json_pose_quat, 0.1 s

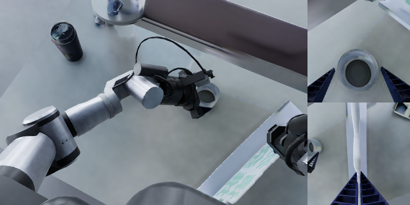R 368 -200 217, 25 -5 -97, -40 -92 -5, 6. L 515 19 45, 51 -63 -59, -78 -63 0, 102. Camera 132 33 875, 32 15 -94, 43 -90 0
{"right": {"position": [0.368, -0.200, 0.217], "rotation": [0.000, -0.970, 0.205, -0.131], "gripper": 0.006}, "left": {"position": [0.515, 0.019, 0.045], "rotation": [0.197, 0.804, -0.383, 0.410], "gripper": 0.102}}

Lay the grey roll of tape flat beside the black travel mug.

{"right": {"position": [0.368, -0.200, 0.218], "gripper": 0.000}, "left": {"position": [0.519, 0.015, 0.035], "rotation": [0.197, 0.803, -0.382, 0.412], "gripper": 0.099}}
